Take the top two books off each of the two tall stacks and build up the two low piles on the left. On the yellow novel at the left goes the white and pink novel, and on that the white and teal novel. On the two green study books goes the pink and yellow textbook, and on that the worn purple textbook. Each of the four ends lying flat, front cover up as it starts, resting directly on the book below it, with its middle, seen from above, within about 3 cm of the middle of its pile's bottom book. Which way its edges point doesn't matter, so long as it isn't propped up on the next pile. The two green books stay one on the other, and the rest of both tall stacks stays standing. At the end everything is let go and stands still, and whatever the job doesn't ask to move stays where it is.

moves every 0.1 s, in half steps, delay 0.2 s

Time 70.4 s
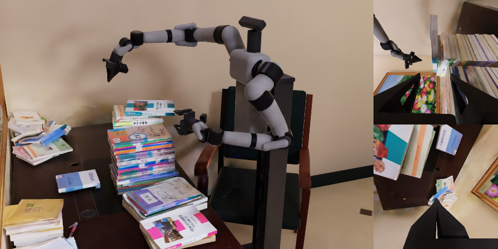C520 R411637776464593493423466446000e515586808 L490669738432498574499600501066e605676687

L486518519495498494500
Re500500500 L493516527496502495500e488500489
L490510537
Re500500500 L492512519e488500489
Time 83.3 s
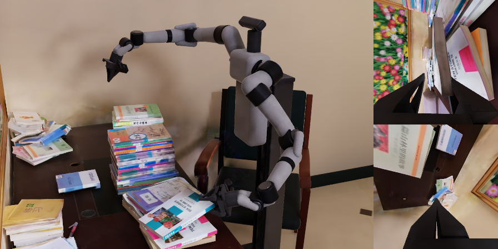C520 R411637776464593493423466446000e515586808 L514712607409535523537593504061e606664650

L539528491497500483500
L558520485498500489500
L570522489500500490500
L569510490501500491500
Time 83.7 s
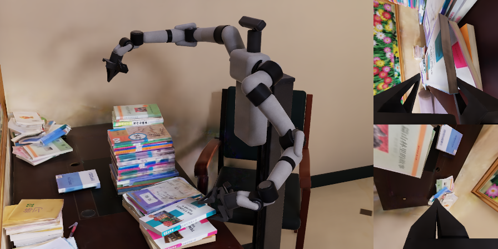C520 R411637776464593493423466446000e515586808 L516715606413543522545589502066e607664650

L563496491500500490500
L547464492499500492500
L536444498499500492500
L526440504500500490500
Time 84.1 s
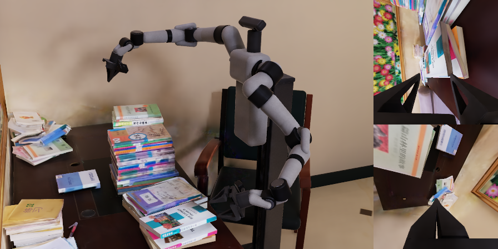C520 R411637776464593493423466446000e515586808 L527709603412543522544590502066e614662650

L524446508501500488500
L519482508501502488500
L516516502499500487500
L515534503501500488500
